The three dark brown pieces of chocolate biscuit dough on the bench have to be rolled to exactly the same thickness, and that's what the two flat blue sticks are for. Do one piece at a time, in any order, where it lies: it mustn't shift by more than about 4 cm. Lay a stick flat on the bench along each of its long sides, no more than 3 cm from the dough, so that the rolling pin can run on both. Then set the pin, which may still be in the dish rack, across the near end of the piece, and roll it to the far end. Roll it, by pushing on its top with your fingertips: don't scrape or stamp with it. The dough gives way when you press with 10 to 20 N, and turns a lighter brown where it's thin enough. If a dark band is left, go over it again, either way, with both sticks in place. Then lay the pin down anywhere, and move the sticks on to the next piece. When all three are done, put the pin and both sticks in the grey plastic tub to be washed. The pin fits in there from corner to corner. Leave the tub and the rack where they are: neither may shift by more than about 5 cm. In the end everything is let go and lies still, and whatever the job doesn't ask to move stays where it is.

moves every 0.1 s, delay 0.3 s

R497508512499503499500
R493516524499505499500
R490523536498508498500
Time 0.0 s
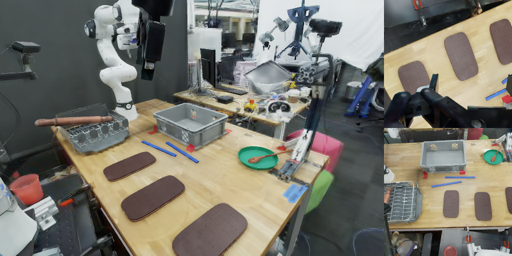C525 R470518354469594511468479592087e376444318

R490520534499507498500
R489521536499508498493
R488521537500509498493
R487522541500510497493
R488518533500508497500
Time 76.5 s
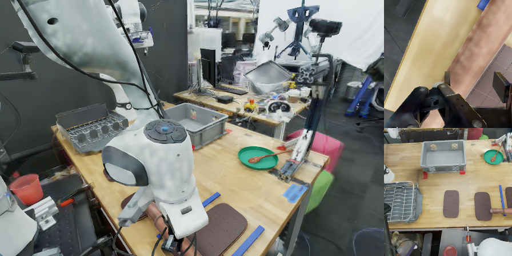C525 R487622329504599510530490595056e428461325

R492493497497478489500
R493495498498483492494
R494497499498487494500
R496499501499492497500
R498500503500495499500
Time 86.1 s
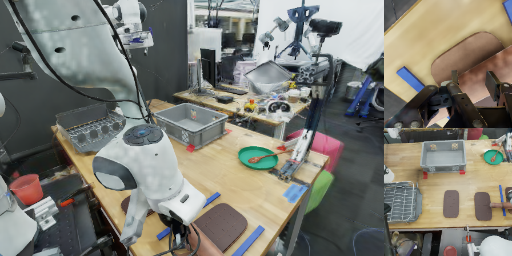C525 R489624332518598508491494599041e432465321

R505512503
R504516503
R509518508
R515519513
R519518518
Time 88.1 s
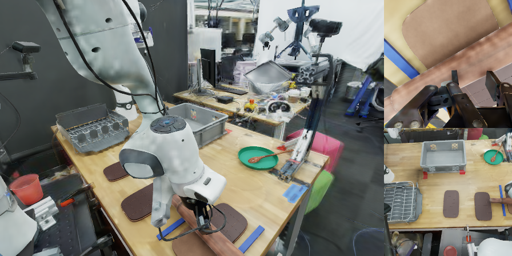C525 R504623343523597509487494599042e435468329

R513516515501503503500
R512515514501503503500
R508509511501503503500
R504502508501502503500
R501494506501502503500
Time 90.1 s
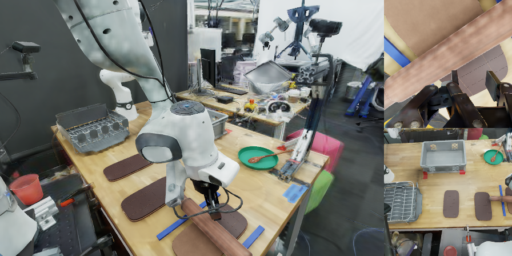C525 R511618350519598509490493599041e433466336

R500502500
R500502500
R499502500
R499502500
R488504490
R477506480
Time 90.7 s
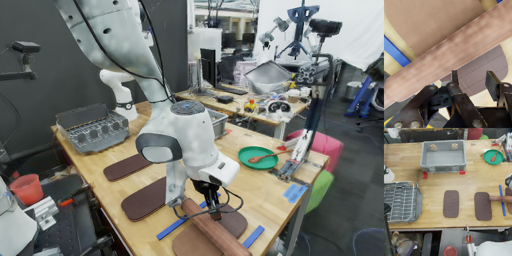C525 R511618350519598509490493599041e433466336

R476506479
R477507479
R480507483501498498500
R487506490501498497500
R492506495501498497500
R497506498500498497500
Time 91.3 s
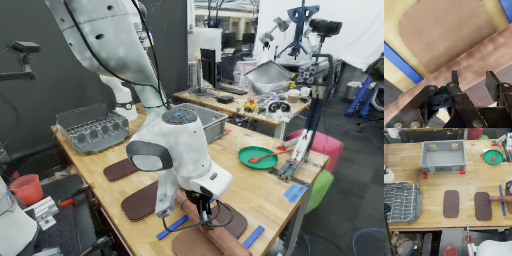C525 R503622343517598508492493599041e433466332

R500506500500498498500
R501506501500498498500
R502506501500498498500
R503506501500498497500
R504507501500498497500
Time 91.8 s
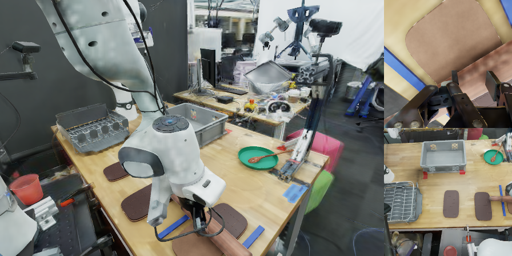C525 R501623342518598509492493599041e434466329

R504508500500498498500
R503510500
R503514500
R503517500
R508519504
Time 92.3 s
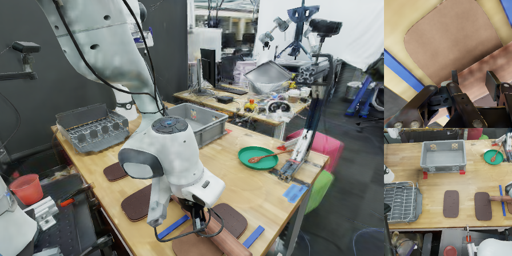C525 R501624342518598508491493599041e435467329

R514520509
R518520513
R521519515
R518520513
R513521510
R510521507
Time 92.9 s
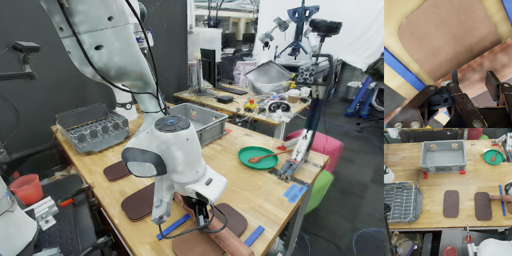C525 R504623345520598509490493599041e435468330

R508521506
R508521506
R510521507
R511520509
R512520509
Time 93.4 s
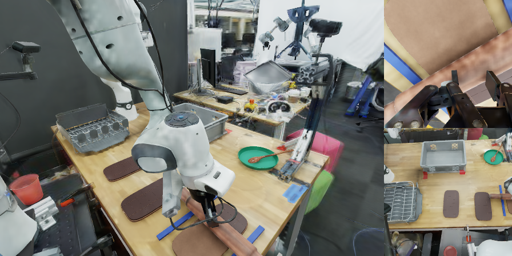C525 R509623348521597509489493599041e436469334

R514519511
R516518513
R518518515
R520518516
R518518515
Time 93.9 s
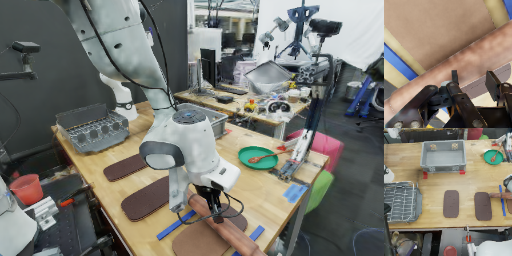C525 R513623352521597509489493599041e437471337

R516519513
R512518510
R509516508
R505509504
R504502503
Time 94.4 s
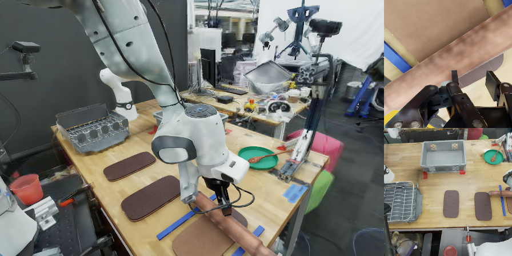C525 R520622357521597509489493599041e438472341

R502494502
R502486502
R502486502
R502487502
R501490501
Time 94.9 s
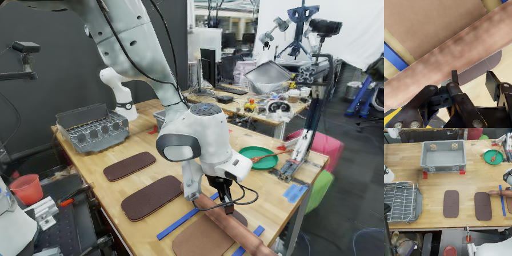C525 R521622358519598509490493599041e437473342

R500493501
R500495500
R499497500
hold
hold
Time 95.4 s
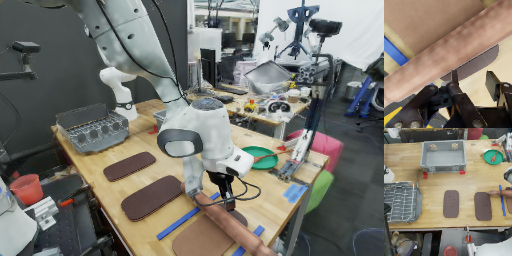C525 R521619358519598509490493599041e436471343

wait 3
R487502490
R476504481
R473504477
R474505477
R478507481501499498500
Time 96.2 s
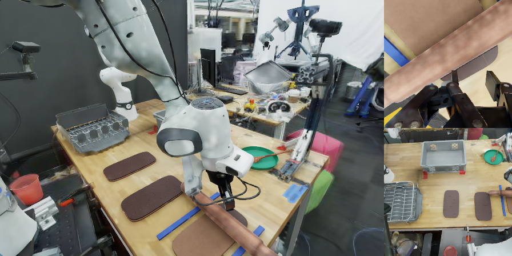C525 R520619358518598509490493599041e436471342

R486507488502498497500
R494507495502498497500
R499506499502499497500
R503505501
R504506502
